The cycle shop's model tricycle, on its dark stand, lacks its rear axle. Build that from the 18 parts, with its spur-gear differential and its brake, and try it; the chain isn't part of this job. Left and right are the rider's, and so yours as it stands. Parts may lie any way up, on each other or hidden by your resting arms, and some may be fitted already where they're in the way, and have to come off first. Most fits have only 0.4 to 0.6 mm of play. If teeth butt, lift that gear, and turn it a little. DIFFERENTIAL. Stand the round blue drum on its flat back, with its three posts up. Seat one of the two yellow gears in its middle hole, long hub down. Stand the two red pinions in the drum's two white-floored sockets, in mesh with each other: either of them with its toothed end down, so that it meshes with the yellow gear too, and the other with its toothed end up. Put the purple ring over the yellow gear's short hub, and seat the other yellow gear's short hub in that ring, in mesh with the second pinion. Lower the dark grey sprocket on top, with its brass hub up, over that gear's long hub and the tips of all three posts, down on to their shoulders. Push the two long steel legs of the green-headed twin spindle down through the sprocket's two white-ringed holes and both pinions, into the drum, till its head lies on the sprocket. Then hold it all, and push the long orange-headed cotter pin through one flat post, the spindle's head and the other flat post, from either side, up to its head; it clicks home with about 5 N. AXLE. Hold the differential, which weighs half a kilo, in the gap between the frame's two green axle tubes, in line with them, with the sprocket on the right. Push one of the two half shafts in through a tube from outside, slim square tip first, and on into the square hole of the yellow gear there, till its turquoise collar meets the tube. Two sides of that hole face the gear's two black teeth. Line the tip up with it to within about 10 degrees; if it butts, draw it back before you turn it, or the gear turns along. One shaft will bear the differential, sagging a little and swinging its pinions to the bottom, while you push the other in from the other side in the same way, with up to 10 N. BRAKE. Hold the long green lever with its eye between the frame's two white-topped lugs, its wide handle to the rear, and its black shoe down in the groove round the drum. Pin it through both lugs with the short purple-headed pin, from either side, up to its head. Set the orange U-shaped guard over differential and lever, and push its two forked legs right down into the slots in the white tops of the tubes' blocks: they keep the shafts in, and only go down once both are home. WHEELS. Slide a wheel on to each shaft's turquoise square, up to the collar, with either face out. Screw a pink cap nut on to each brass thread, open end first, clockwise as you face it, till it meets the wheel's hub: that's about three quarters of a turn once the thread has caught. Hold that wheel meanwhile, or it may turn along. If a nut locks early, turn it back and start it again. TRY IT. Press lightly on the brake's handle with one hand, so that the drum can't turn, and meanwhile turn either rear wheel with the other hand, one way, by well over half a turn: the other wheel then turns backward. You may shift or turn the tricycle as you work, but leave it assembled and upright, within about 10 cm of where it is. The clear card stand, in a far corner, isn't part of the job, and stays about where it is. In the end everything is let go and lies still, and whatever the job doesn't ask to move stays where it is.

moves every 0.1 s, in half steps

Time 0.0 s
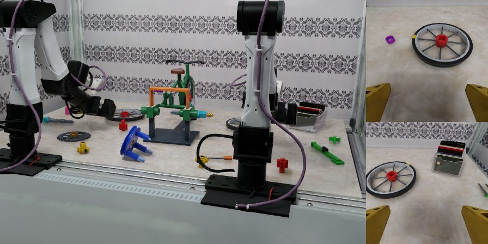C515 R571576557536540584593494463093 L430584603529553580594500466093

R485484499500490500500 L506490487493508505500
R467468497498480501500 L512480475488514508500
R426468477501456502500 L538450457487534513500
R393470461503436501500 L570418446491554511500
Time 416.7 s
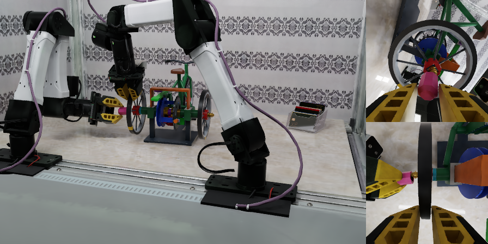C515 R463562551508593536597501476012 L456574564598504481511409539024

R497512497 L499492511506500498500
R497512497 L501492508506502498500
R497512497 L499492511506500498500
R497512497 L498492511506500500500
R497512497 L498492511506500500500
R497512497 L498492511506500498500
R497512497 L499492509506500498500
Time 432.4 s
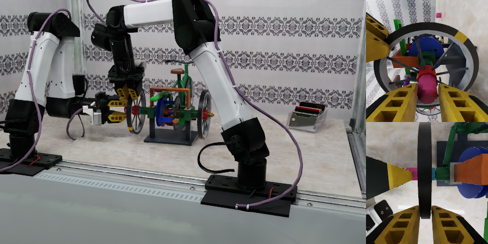C515 R463562551509593536597500476012 L461573565598502480499600504023

R497510499 L500500500500500500500
R497510499
R497510499
R500506500496500501516 L500500500500500500516
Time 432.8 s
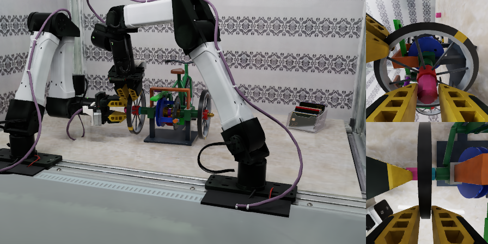C515 R463562551509593536597500476013 L461573564598502480499600505025

R500502500500500500516 L500500500500500500516
R504502499498500501514 L499502498494500502511
R508488497500500500500 L499506498491502503500
R506464492 L489506499475500507500
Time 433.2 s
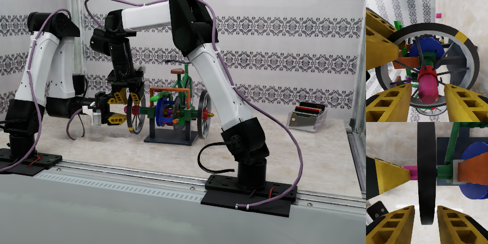C515 R463565551510594533597498477027 L460572564598502480499600506038

R502448487503500503500 L478506503461498509500
R507436483504496505500 L472498510451496511500
R514432480502494506500 L469490509446494510500
R535434473499490504500 L475482502444492511500
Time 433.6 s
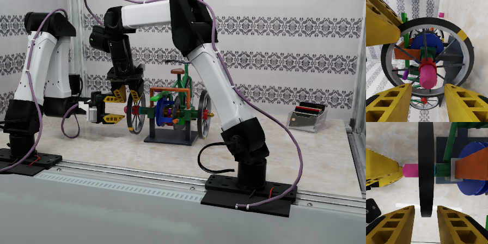C515 R463563549511594532597497477027 L456572567598502483496599489038

R549428470498484505500 L478474499446488508500
R582416461495478504500 L483468493439478508500
R606410453493472505500 L483468495431470507500
R646408445489466499511 L485448493431458507500
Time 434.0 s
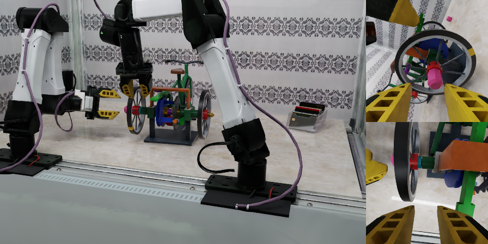C515 R472558544508596528599496487030 L453567564599502489494593464038

R657406441488462502511 L486430496430448505500
R659422439489456504506 L485426499432442506500
R655440434488452502500 L485442505428442506500
R654472432487450500500 L484468514420440509500
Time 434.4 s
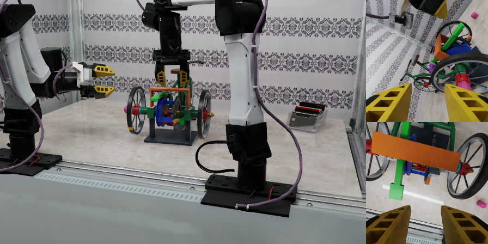C515 R497549537504598521600496502038 L450548561599499512507588453038

R649494434488448502500 L484492516414440509500
R642522434488448502500 L483492519412434507495
R635538438491448503500 L482478521417430505495
R623554447495448504500 L489468517423428503500
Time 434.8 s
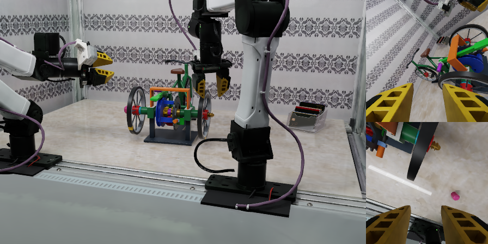C515 R524556526504600507598495519038 L450537559594504535522573435034

R614564456499450504500 L491470511425426503500
R606568463501454504500 L498488511425424503500
R601568467504456505500 L494500513429422503500
R583554478508462504500 L499510511433418502500
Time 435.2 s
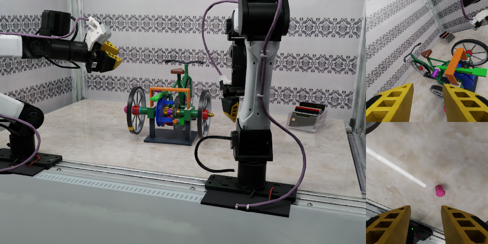C515 R543571518502600497595500532038 L457531554585518550536550421034

R567540485510466503500 L510514511435416501500
R548526498515470501500 L536526500436412503500
R541522503515476501500 L553528494437410503500
R525530500513482502500 L568534489443408501500
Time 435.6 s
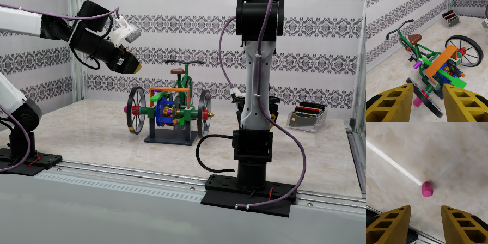C515 R552578515501600496591501541038 L471538547565546560555527421034

R512536498510488503500 L572536488449410499500
R502526499510490503500 L576542482453412497500
R501510504510494503500 L580542474454418497500
R501496508511496502500 L584546469458422500500
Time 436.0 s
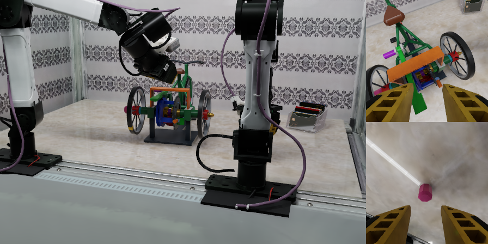C515 R552582514501600496590501545038 L493547542540566564580510441034

R500494506511498502500 L583552465459428504500
R499494503510498503500 L572546464464436506500
R499494503508498504500 L561542462465444508500
R500492500507498502500 L536530470474456509500
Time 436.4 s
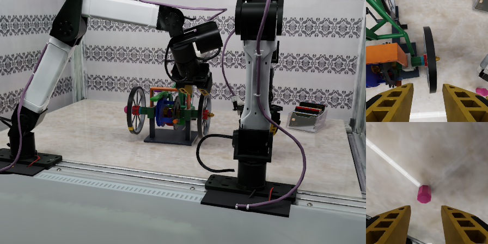C515 R553583515500600498589501545038 L514555538525578558594496466034

R498490501507500502500 L519520476480466509500
R498492501 L487514486490478514500
R500496500 L470506491497488516500
L461502497502492518500
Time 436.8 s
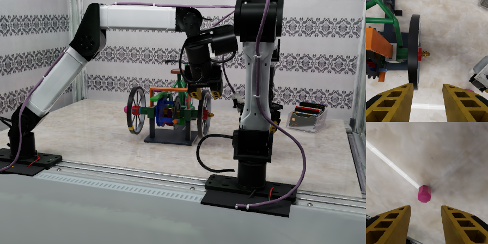C515 R552582515499600501589500545038 L518557536519582553597492476034

L466498499503496516500
L472496499505498513500
L475500500505498513500
L477500500506498511500
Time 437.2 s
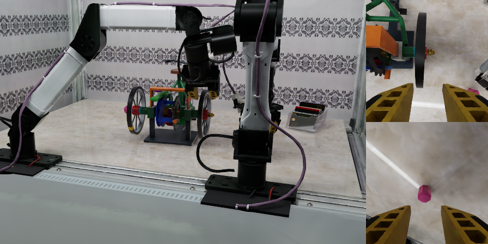C515 R553582515499600500589500545038 L516557535516583553597495478034

L483498500505500509500
L487500500506500506500
L494498502506500504500
L497498503
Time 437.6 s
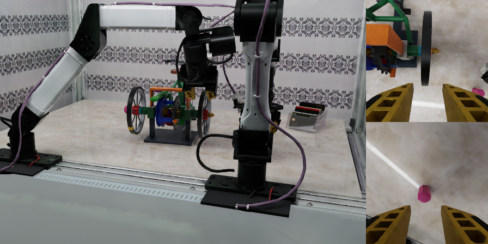C515 R553582515499600500589500545038 L514557535514583554597499478034

hold
hold
hold
hold
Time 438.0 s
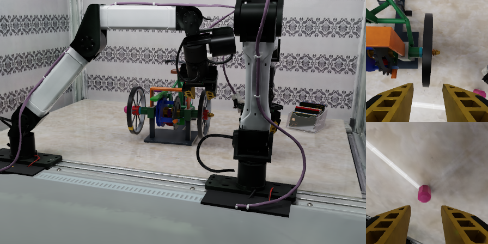C515 R553582515499600500589500545038 L514557536513582555598499478034

hold
R499510498502514499500 L504512505499502498494
R498520494502528499500 L506524511501502497494
R498524494502526499500 L505536520
R499520503504520499500 L507530525501502496500
